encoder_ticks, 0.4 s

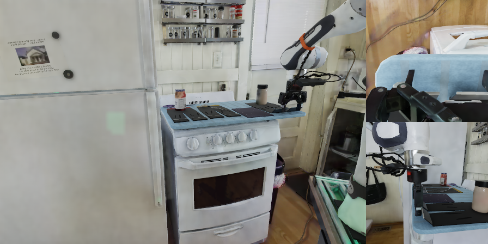R joints -12 -8 -56 -130 -7 126 -10, 481 181 59, 1 2 -100, -57 82 1, 88. Camera -641 331 311, 88 37 -28, 38 -92 -4
1907,1961,1407,571,1965,3485,1933,88

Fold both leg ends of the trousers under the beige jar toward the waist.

1902,2145,1395,714,2139,3428,1825,87
